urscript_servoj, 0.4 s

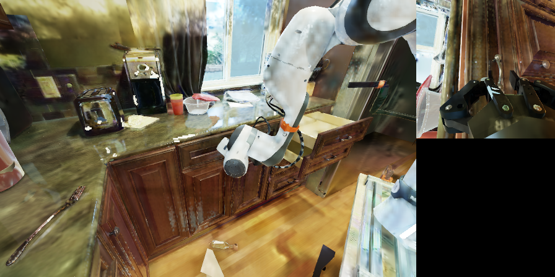R joints 25 39 -5 -119 -92 112 55, 590 -11 -97, 48 -82 -31, -35 15 -92, 36. Camera 205 602 336, 62 -62 -48, -72 -70 -3
servoj([0.4398, 0.6857, -0.0835, -2.0856, -1.5991, 1.9578, 0.9643])
rq_move(150)

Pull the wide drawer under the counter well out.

servoj([0.4407, 0.7103, -0.0924, -2.0772, -1.6367, 1.9852, 0.9696])
rq_move(152)
